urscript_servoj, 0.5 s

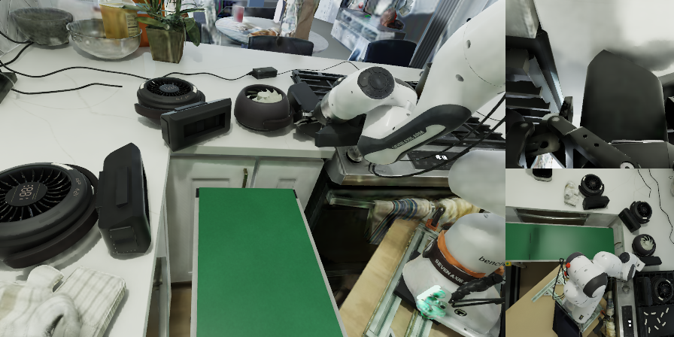R joints -78 -35 72 -159 -29 186 68, 503 -107 68, 52 -49 -70, 62 78 -8, 89. Camera 180 637 486, 44 -64 -63, -74 -66 15
servoj([-1.3700, -0.6058, 1.2508, -2.7838, -0.5144, 3.2445, 1.1848])
rq_move(0)

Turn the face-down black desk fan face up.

servoj([-1.3796, -0.5888, 1.2503, -2.7746, -0.5208, 3.2575, 1.1866])
